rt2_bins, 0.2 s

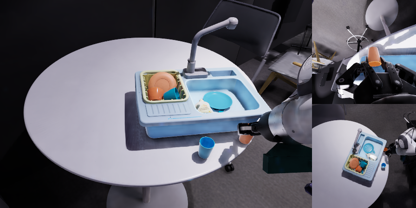R 483 -17 47, 49 -34 -80, 57 82 0, 40. Camera 328 465 502, 59 -48 -65, -61 -79 3

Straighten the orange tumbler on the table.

0 128 128 128 128 128 128 87
